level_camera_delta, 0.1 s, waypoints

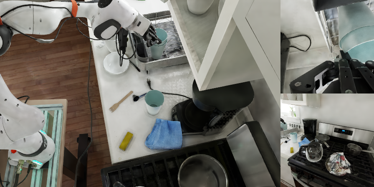R 83 915 736, 61 78 8, -4 -7 100, 2. Camera 1136, 0 89 45, 100 0 0

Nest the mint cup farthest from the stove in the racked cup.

R502504513505497499498
